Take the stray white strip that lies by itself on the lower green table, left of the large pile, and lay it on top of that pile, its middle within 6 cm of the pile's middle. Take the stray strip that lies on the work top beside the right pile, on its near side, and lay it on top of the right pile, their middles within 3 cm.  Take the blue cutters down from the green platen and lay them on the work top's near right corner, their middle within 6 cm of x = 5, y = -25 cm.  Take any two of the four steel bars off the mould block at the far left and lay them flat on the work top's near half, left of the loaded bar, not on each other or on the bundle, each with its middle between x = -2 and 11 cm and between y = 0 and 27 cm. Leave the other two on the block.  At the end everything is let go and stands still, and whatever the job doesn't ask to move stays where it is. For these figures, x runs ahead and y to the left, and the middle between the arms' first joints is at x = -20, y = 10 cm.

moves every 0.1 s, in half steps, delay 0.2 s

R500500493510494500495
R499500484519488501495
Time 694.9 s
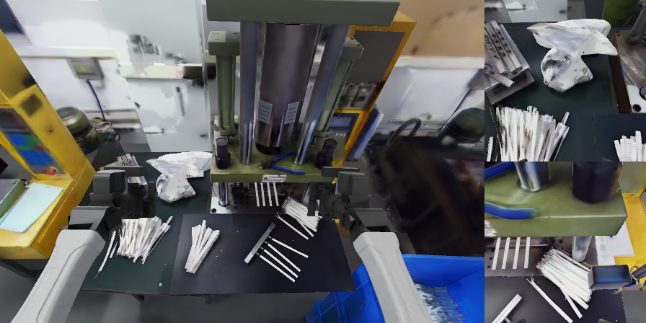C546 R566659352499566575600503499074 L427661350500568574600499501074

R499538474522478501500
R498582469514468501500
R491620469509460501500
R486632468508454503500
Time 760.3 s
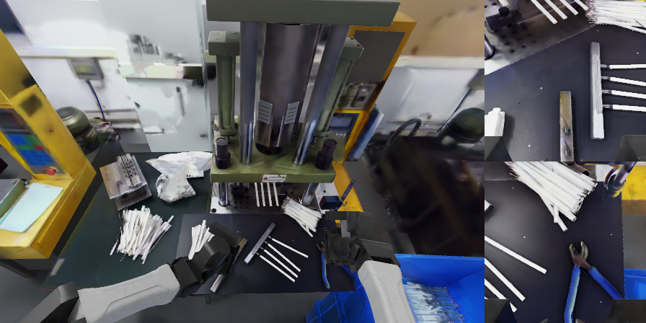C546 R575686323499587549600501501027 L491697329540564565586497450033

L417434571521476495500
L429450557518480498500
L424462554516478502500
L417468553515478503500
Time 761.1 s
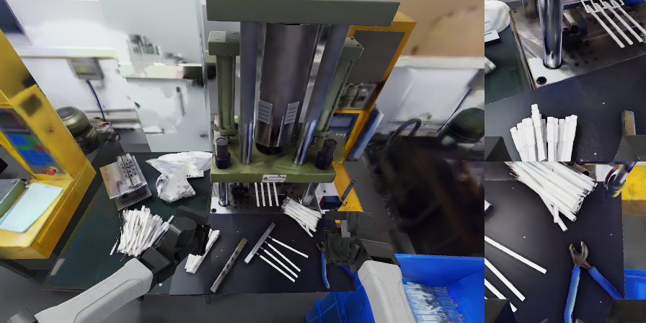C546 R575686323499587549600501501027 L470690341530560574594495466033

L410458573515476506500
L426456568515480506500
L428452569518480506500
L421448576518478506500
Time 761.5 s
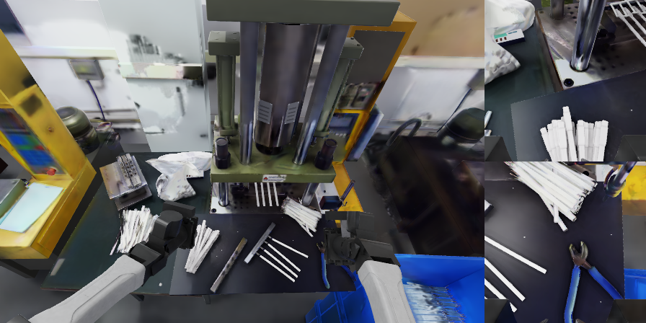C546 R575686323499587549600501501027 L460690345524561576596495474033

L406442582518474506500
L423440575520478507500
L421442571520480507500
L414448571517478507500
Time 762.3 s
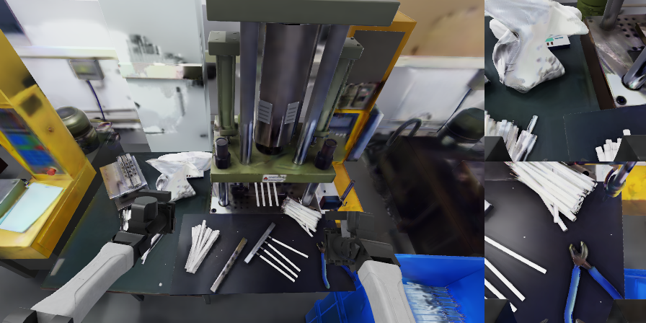C546 R575686323499587549600501501027 L439689356511560579599495490033

L391444576517474510500
L409448565517478510500
L407448564518478513500
L400448566516478512500
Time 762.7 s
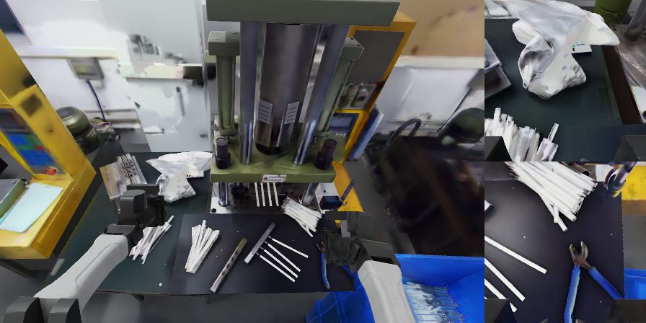C546 R575686323499587549600501501027 L429688362505560580600494498033

L386446573518474513500
L400448563518476513500
L404450564515478513500
L398450569515476513500
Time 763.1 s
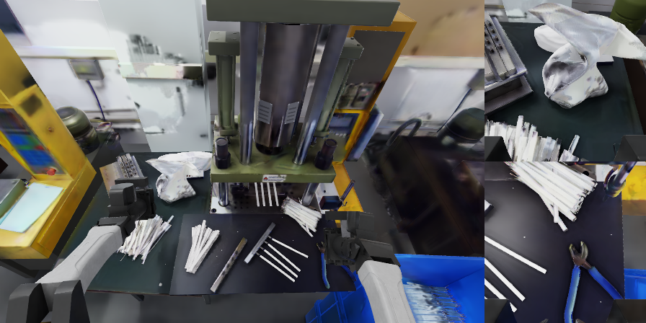C546 R575686323499587549600501501027 L419687368498559581600495506033

L384450574515472513500
L401454559513476512500
L403456563512474514500
L398454572512474514500
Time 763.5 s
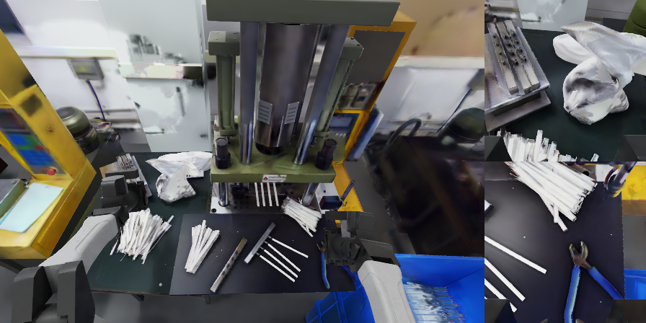C546 R575686323499587549600501501027 L410686375492559581599495513033

L387456578512470514500
L399460558511472513500
L401462559511470513500
L398462569511468513500
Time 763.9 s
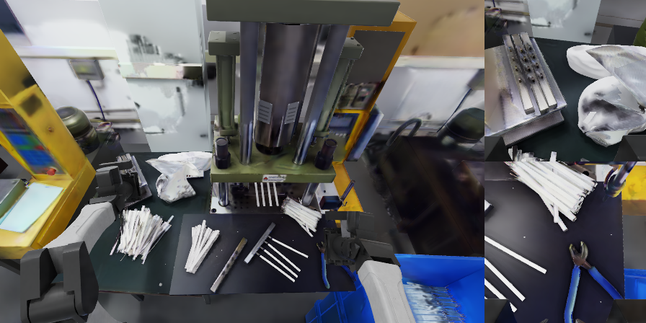C546 R575686323499587549600501501027 L402685383488557581598495518033

L387462581511464513500
L399466561511466513500
L399466561511466513500
L399464568509466511500
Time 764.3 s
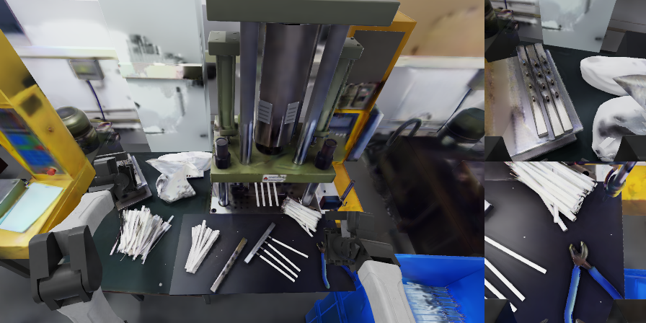C546 R575686323499587549600501501027 L395685393482557580597496525033

L391462582511464513500
L403466558511468513500
L402468557511466513500
L397470564509464511500
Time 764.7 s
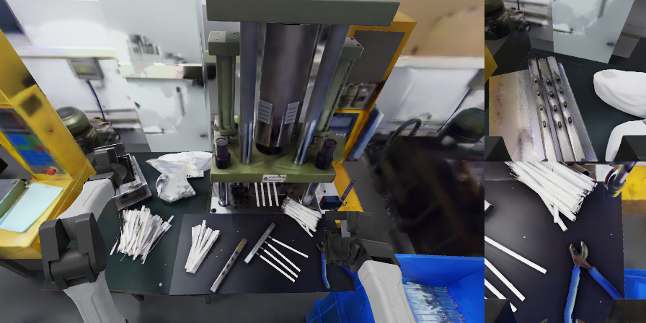C546 R575686323499587549600501501027 L388684403476557579595496532033

L388470580511462513500
L403474553511466513500
L402478547511466513500
L402480547509466511500
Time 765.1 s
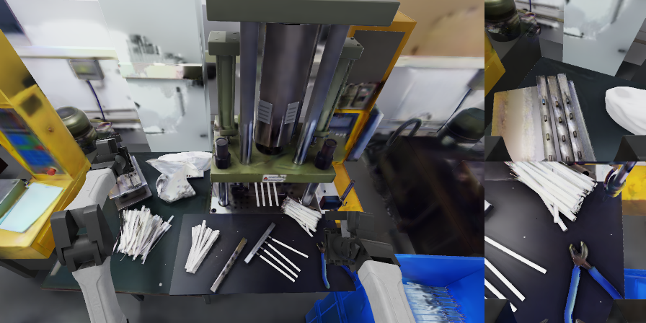C546 R575686323499587549600501501027 L382685414470557576592496539033

L402478550511468513500
L414496527509472511500
L425506508505476511500
L434508499503478510500
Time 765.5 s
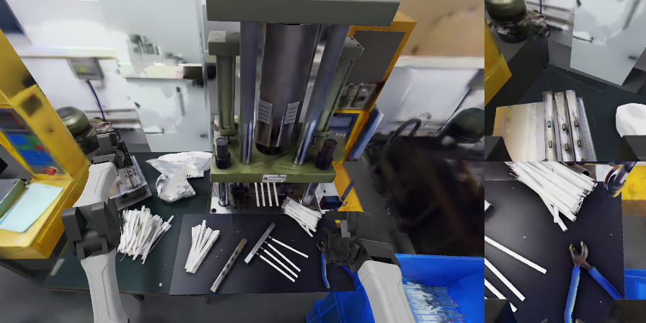C546 R575686323499587549600501501027 L377687420465557574589497545033

L436506500505478511500
L436502500505480511500
L437504499503480512500
L437508499503480512500
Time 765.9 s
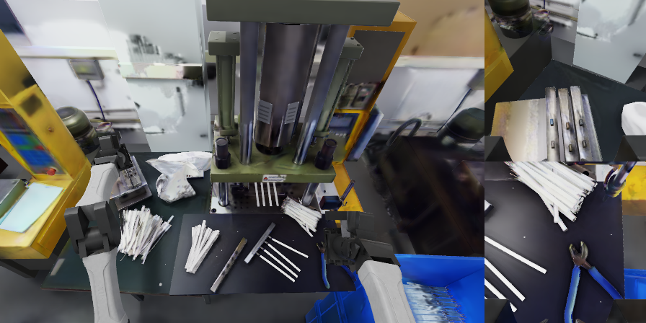C546 R575686323499587549600501501027 L377690420464559573589497546033

L438512497502480511500
L439516495500482510500
L440516494500482510500
L439512495502482511500
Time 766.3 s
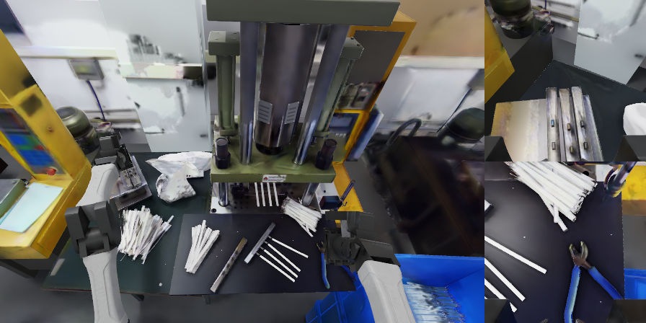C546 R575686323499587549600501501027 L377691421464559572588497547033

L440506494502482511500
L440506494502482511500
L440508494500482510500
L441508492500482510500
